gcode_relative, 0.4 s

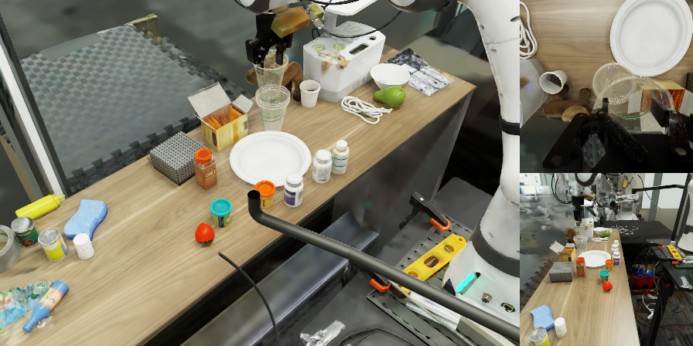R 698 -79 220, 1 -1 -100, 2 100 -1, 57. Camera -88 680 912, 52 -48 -70, -68 -73 0

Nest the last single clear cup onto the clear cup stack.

G91 G1 X2.2 Y-9.6 Z-3.9 A0.0 B0.0 C0.0 S57.5
